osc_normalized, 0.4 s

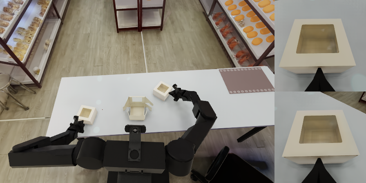R 603 -256 74, 48 67 -56, 81 -58 0, 0. L 320 433 72, 82 -13 -55, -16 -99 0, 0. Camera -176 -31 1240, 56 4 -83, 4 -100 -2

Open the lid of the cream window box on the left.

[0.012, 0.011, 0.022, 0.000, 0.000, 0.000, 1.00, 0.012, -0.004, 0.020, 0.000, 0.000, 0.000, 1.00]
